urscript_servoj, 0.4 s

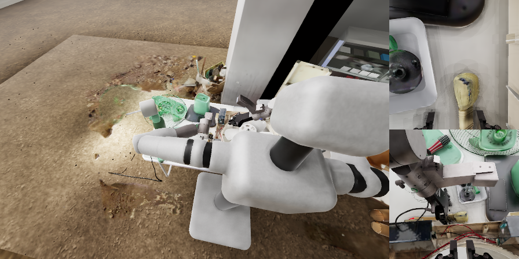R joints 56 34 -65 -116 46 57 25, 330 88 236, 7 71 -71, 100 -10 0, 11. L joints -22 61 59 -120 -111 32 57, 320 207 17, 28 -14 -95, -8 -99 13, 50. Camera -181 208 891, 54 10 -84, 18 -98 0
servoj([0.9768, 0.5953, -1.1328, -2.0201, 0.8009, 1.0024, 0.4419]) # right
rq_move(216) # right
servoj([-0.3920, 1.0721, 1.0273, -2.0934, -1.9396, 0.5595, 0.9865]) # left
rq_move(72) # left

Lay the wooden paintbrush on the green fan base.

rq_move(221) # right
servoj([-0.3933, 1.0662, 1.0283, -2.0848, -1.9398, 0.5628, 0.9837]) # left
rq_move(70) # left
